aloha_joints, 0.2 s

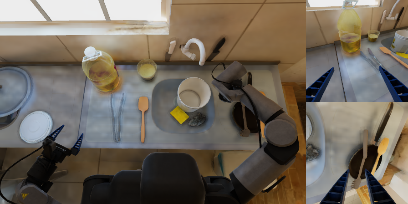R joints -115 -70 111 -85 86 -88 116, 421 -397 132, -1 -45 -89, 18 -88 44, 37. L joints 26 22 70 -124 -67 -80 -39, 245 412 182, 89 -36 -27, -38 -93 -1, 101. Camera 137 2 999, 30 3 -95, 1 -100 -3
[0.461, 0.392, 1.224, -2.159, -1.164, -1.401, -0.675, 1.00, -2.006, -1.220, 1.939, -1.481, 1.500, -1.535, 2.020, 0.37]

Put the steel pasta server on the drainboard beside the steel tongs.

[0.461, 0.392, 1.224, -2.159, -1.164, -1.401, -0.675, 1.00, -1.912, -1.245, 1.919, -1.429, 1.596, -1.509, 1.969, 0.36]
